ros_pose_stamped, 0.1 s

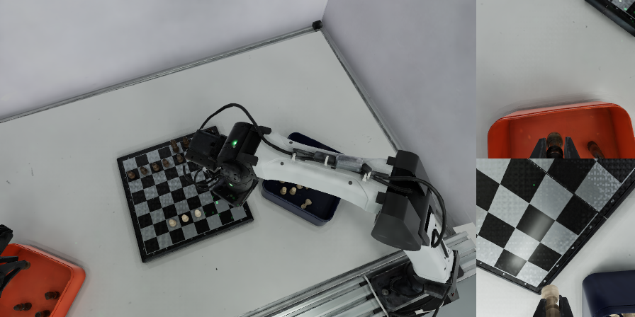R 318 -85 87, 2 1 -100, 56 -83 0, 10. L 327 396 120, 38 -39 -84, -75 -66 -3, 14. Camera 127 -12 771, 36 -14 -92, -36 -93 0
right_pose: {position: {x: 0.3183, y: -0.0845, z: 0.0872}, orientation: {x: -0.956, y: -0.295, z: -0.013, w: 0.004}}
right_gripper: {position: 0.0102}
left_pose: {position: {x: 0.3267, y: 0.3959, z: 0.1198}, orientation: {x: 0.871, y: -0.402, z: 0.264, w: 0.103}}
left_gripper: {position: 0.0141}

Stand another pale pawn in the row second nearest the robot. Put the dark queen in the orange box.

right_pose: {position: {x: 0.3172, y: -0.0712, z: 0.0789}, orientation: {x: -0.956, y: -0.294, z: -0.020, w: 0.007}}
right_gripper: {position: 0.0000}
left_pose: {position: {x: 0.3042, y: 0.4043, z: 0.1008}, orientation: {x: 0.862, y: -0.414, z: 0.263, w: 0.123}}
left_gripper: {position: 0.0000}
